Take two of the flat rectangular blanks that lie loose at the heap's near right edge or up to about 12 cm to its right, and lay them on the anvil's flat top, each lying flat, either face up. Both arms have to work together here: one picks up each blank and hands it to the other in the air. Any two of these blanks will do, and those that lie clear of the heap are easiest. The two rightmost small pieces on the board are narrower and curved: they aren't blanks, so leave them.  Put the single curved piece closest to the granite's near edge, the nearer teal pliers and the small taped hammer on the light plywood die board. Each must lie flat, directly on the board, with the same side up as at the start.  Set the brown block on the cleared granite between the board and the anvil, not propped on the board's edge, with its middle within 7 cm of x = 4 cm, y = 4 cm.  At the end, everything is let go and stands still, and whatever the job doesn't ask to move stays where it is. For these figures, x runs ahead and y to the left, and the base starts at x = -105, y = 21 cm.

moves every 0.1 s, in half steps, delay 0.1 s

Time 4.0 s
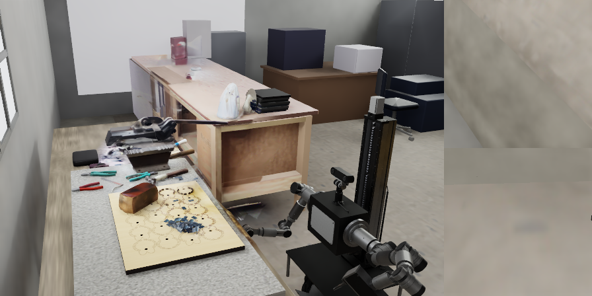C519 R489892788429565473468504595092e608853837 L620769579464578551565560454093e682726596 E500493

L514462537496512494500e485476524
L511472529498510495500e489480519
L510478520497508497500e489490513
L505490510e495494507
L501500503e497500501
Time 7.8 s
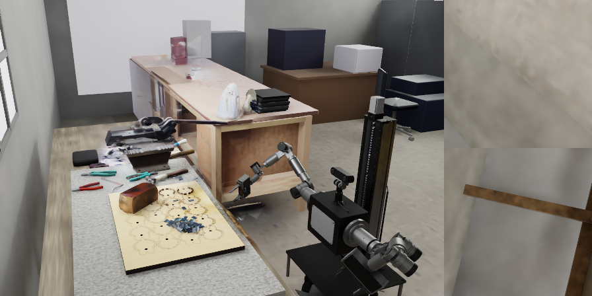C519 R515801859431524431493404474092e613729901 L623759587473581552563555446093e678720602 E500493

R525446473514484507500e488440440
R520454473511486506500e487454448
R514464478509488505500e490466458
R510476484507492505500e492478469
R506488489e496488482
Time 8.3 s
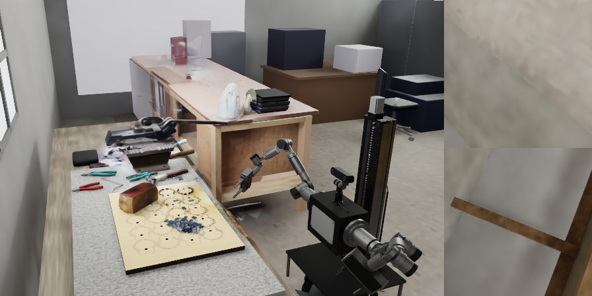C519 R521787851441528424505408462092e609714886 L623759587473581552563555446093e678720602 E500493

R503496497e498496493
hold
hold
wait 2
R502492494500496500500 L498490495498500499500
R504484489 L495480492496498501500
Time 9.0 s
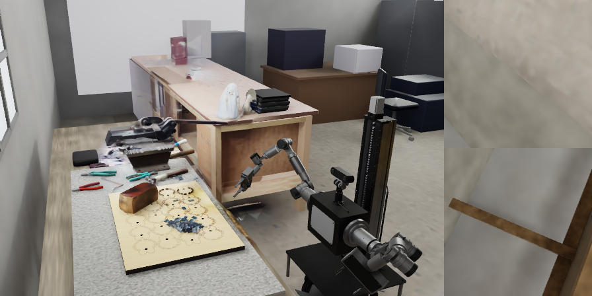C519 R522785850442528424507408461092e609712883 L623759587473582551563555446093e678720602 E500493

R505484487501496498500 L492478493493498502500
R503482486 L492476493493498502500
R503482486501496498500 L493476491495496502500
R505482487 L493478491495496502500
R505484487500496500500 L492478493493498502500
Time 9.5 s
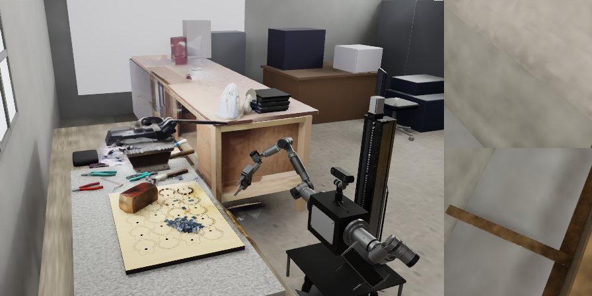C519 R523781847445530422507408461092e609709880 L621752585470584546563554444093e672722601 E500493

R504484489500494500500 L494482494
R504482489 L494476494496498501500
R505480487501496498500 L492472493493498502500
R504482489 L492474493493498502500e503466510
R504480489501496498500 L494470494495498502500e507464511
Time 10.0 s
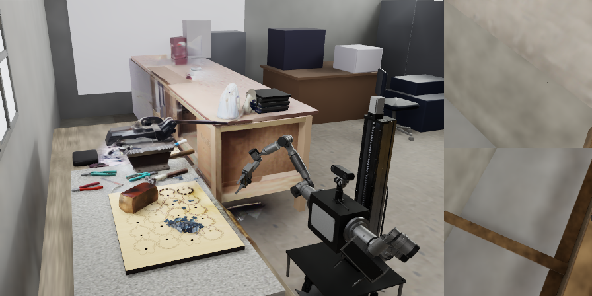C519 R524776843448530420508408461092e608705878 L619746583468586541564551442093e668720601 E500493

R505482487 L494470494495498502500
R505480487501496498500 L495470492493498502500
R504482489 L494472494493498502500
R504482489500496500500 L492474493495498502500
R506482489501496498500 L494474494495498502500
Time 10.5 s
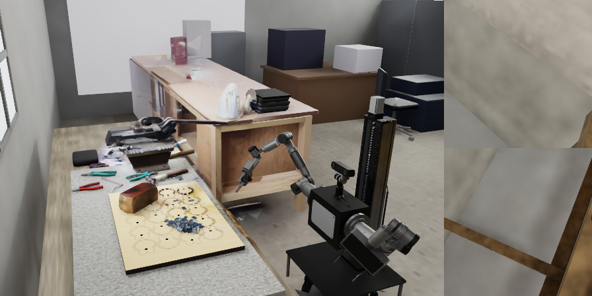C519 R525772841451531419508409460092e607700877 L618740581466587536564549441093e668714603 E500493

R506482489501496498500 L493472495493498502500
R504482489501496498500 L493470495493498502500
R506482489501496498500 L493470495493498502500
R506480489 L493472495492498504500
R504482489501496498500 L493472495494498504500
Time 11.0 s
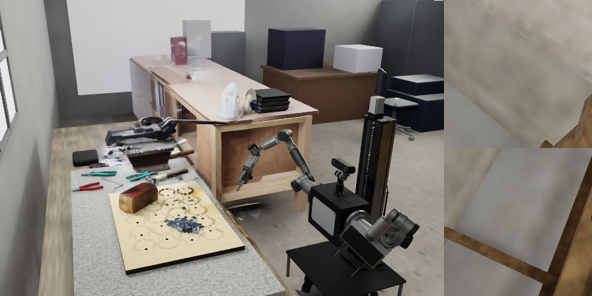C519 R527768838455532417508409460092e606695876 L616733580464588530563547439093e667708604 E500493

R504484489 L494472494495498502500e502468511
R506482489500496500500 L494472494495498502500e502466511
R507478488501494498500 L493472502496500501500
R507478486 L492474505496500499500
R507476486501496498500 L492472505496500499500
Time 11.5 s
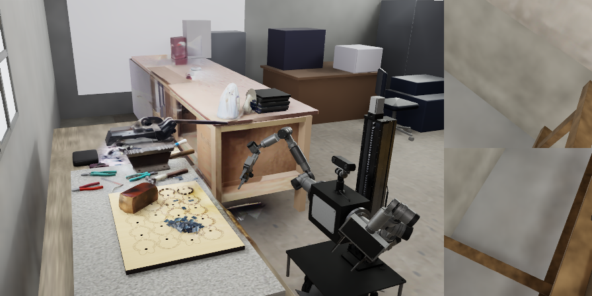C519 R528764834458533415508409460092e606690874 L614726579461589525564545438093e667702606 E500493

R509478486503494499500 L490474505496502499500e501468509
R510474484503494499500 L489472507e503466510
R508474484501494498500 L492472505496500501500
R507476486501494498500 L492472505
R505488493 L494484504
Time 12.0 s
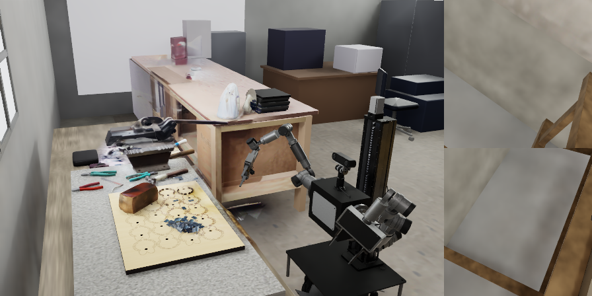C519 R531757830463535414509409460092e606684872 L611719580461590521563543435093e666695609 E500493

R505484491501498498500 L494484506499502497500
R509480486501496496500 L492482510
R509474486503494497500 L491476512497502497500
R509476486503494499500 L490478511
R509476486503496499500 L490478511498502499500
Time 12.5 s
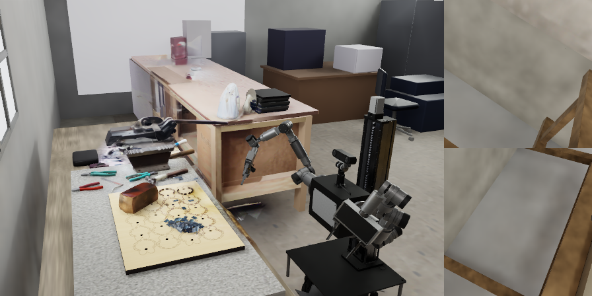C519 R533752827468537413509409458092e605677869 L609714583463591520563540434093e664690610 E500493

R509478486503496497500 L491478512499504497500
R509476486503494499500 L491478512
R509476486501494498500 L492478510499502497500
R509478486501496496500 L491480512
R511476487503496497500 L489478513499502497500
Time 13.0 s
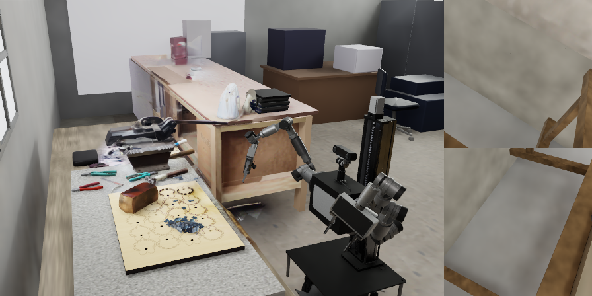C519 R535746823473539412509410457092e605671866 L607708586465592519562538432093e661684612 E500493

R511476487503494499500 L490480511497504497500e497466514
R509474488503494499500 L490476511e499464515
R509476488503494497500 L491478514499502497500
R511476487503496497500 L491478514
R511476487503496499500 L489478513499504497500
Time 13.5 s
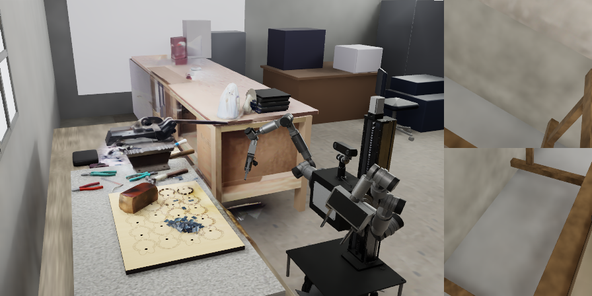C519 R538740819478542412509411455092e604664863 L604703589468593519561536430093e660677615 E500493

R511478487503494499500 L490478511
R510476489503494497500 L491478512499502497500
R510476489505496498500 L491480514497502497500
R513476488505496498500 L490478516497502497500
R511476487503494497500 L490478516499504497500
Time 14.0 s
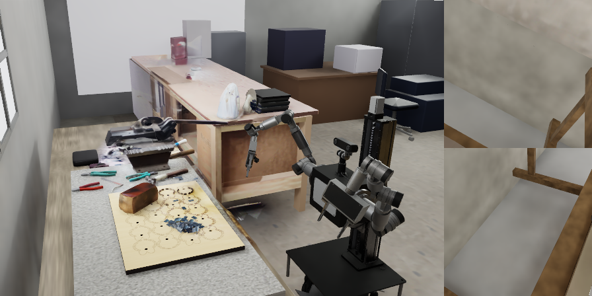C519 R541735816483546413510413452092e605657859 L602698593471594518560533427093e657671617 E500493

R510476489503494497500 L489478513
R512476490505494498500 L489478513499502497500
R513476488505494498500 L490478516497504497500
R510476489 L490478516
R510476489503496499500 L491480514499502497500
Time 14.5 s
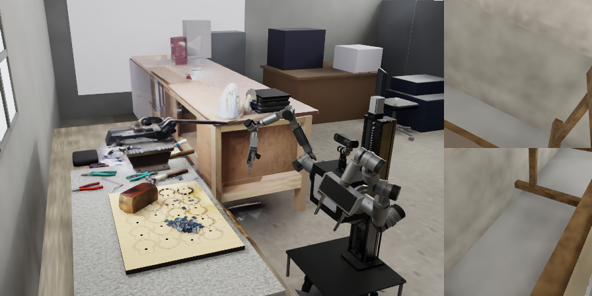C519 R544729813488549413510414450092e605651855 L599693596473595517559531425093e655666619 E500493

R512476490505494498500 L490478516499504497500
R512476490505494498500 L489478517499504497500
R512476490505496498500 L490478516499502497500
R512476491505496498500 L490478516499502497500
R512474491505494498500 L490478516499504497500
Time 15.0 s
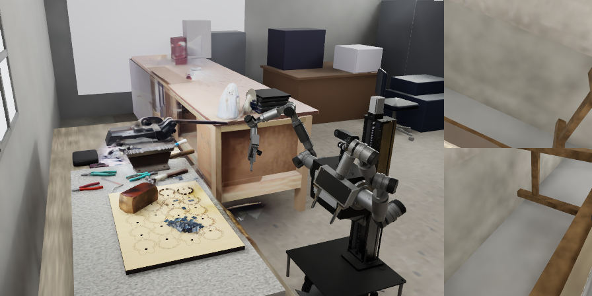C519 R547723810493553415511416447092e606643851 L596687601476596517557528423093e652659622 E500493

R512474490505494498500 L490478516497504497500
R512476490505496498500 L490478516
R512476491505496498500 L489480517499502497500
R512476491505496498500 L489480517499504496500
R512476491505496498500 L489478517499504496500
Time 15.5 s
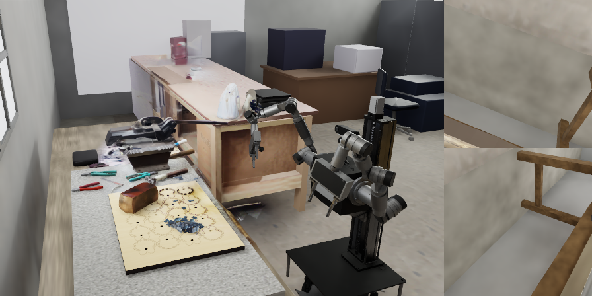C519 R551717808499557418512418444092e606636847 L593682605479596516556525421093e649653625 E500493

R512474491507494498500 L489478517499504497500
R512474491507494498500 L489480517499504497500
R513476492505496498500 L491480518499504497500
R513476492505496498500 L491478518497504497500
R512476491505496498500 L490480516
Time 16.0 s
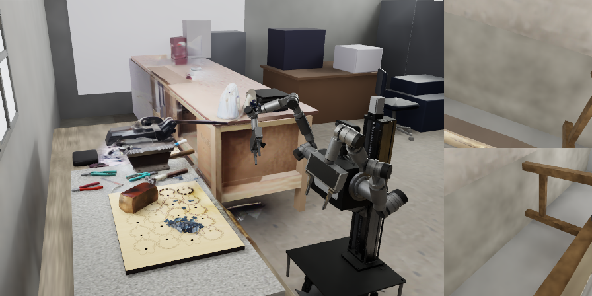C519 R554711806503561421513421440092e607629843 L591678609482597516553523419093e647647627 E500493

R511476493507496498500 L490480516499502496500
R510476495507496498500 L491480518499504496500
R511472493507496498500 L491478520499504497500
R513476494507496498500 L491480520499504497500
R512476496507494498500 L491480518499504496500
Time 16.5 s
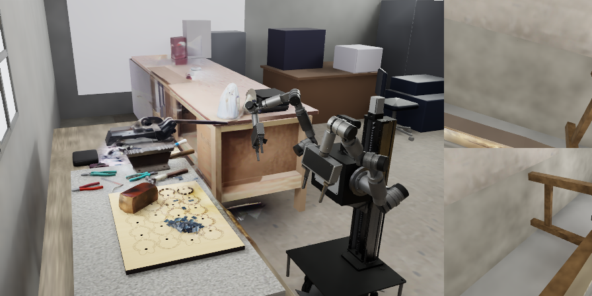C519 R557705803508566425514425435092e608621837 L588672615486598515551520417093e644641631 E500493

R511474493507494498500 L491480518499504496500
R511474493507496498500 L491480520497504497500
R512476496506496500500 L491482518
R510476495506496500500 L491482518499504497489
R510476495507498498500e502464482 L493484521500504494489e498458518
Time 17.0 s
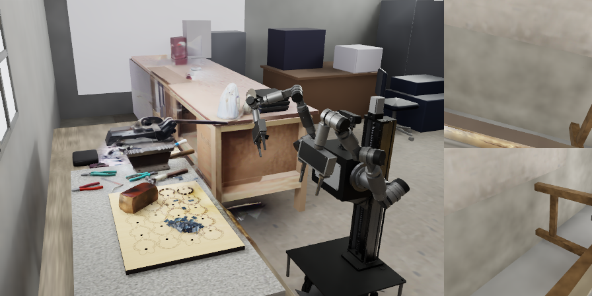C519 R560699802512570430516429432092e610614833 L586668620489598514549518415090e641636633 E500493

R510474497509496499500 L493478521499504496495e501454522
R510474497509496499500 L493478521499504497500
R512474496507496498500 L493480521499504496500
R511474498507496498500 L493480521498504495500
R510474497509496499500 L493480521497504497500
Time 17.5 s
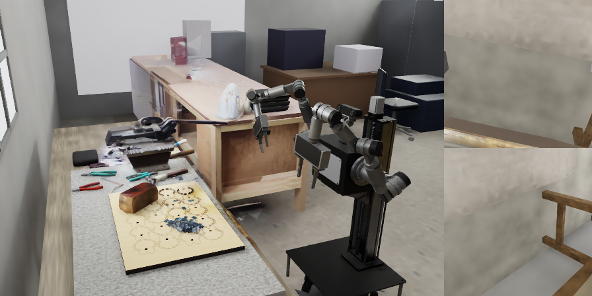C519 R563693801515575435517433427092e611607828 L584664625493599514547515413084e639629637 E500493

R510476495508496501500 L493482519499504497500
R510478497508498501500e508466484 L493486519499504496485e498460516
R509472499509498499500 L493480521499504496485e503454522
R509472499509496499500 L494478521499504496493
R509474499508496501500 L494482521499504496500
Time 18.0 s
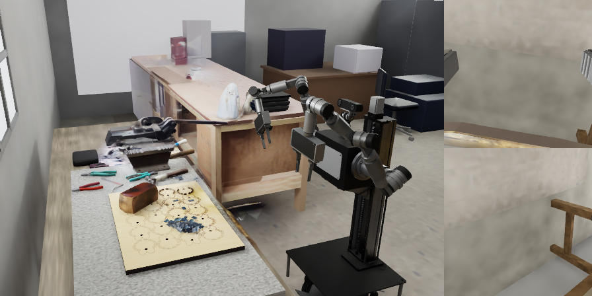C519 R566686800518580442520440423092e614599823 L582659631498599513544513411072e636622640 E500493

R509474499508498501500 L494482521499506496500
R509472499509498499500 L494482521499506496500
R509472499509496499500 L492482523
R507476498508496501500 L494482521499504497500
R507476498508498501500e507468479 L495486519498506495486e498460523
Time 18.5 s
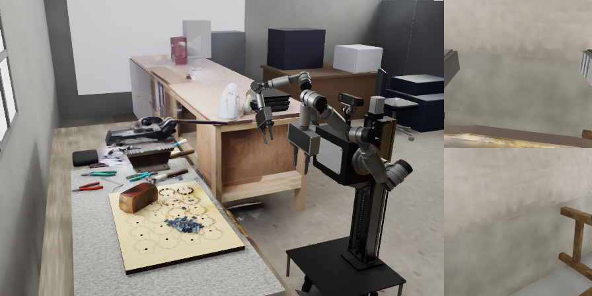C519 R568680800519584450522446419092e617592818 L580655637501599512540511409071e632618643 E500493

R506470500508498501500 L496482522498504495486e503452527
R506472500508498501500 L498480523499504496493
R508472501510498502500 L496482522499504496500
R508472501510498502500 L496482524499504496500
R506472500508498501500 L496482524499506496500
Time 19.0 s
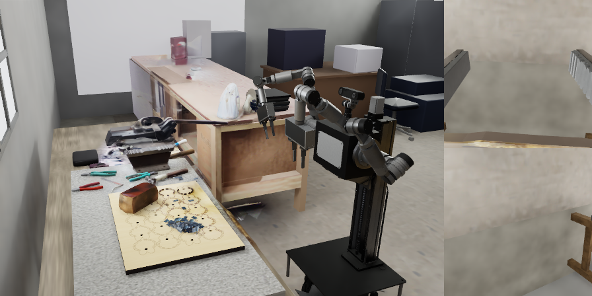C519 R570673800520588457524453415092e619585813 L579651643506599511536508407058e631611648 E500493

R506472500509496499500 L496482522499506496500
R504474499508498501500 L498484518
R504474501508498501500 L497484520499504496486
R506474502510498502500 L498486523499504496486e483490511
R506470502509498503500 L498484523499504496493
